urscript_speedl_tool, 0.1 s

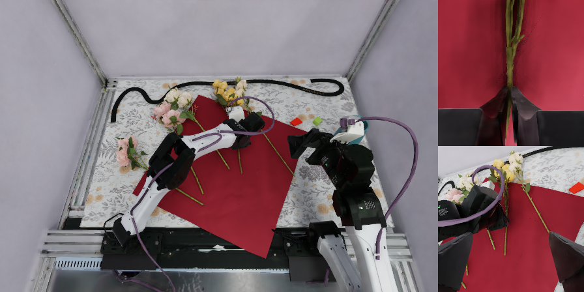R 231 652 390, -23 21 95, 90 42 12, 88. L 52 931 547, -5 80 59, 98 -7 17, 5. Camera 950, -2 87 50, 100 3 0

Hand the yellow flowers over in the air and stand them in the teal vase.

speedl(in_tool([0.016, -0.072, 0.038, 0.43, -0.06, -0.07]), a=5) # right
rq_move(1) # right
speedl(in_tool([0.049, -0.002, -0.072, 0.00, 0.00, 0.00]), a=5) # left
rq_move(255) # left
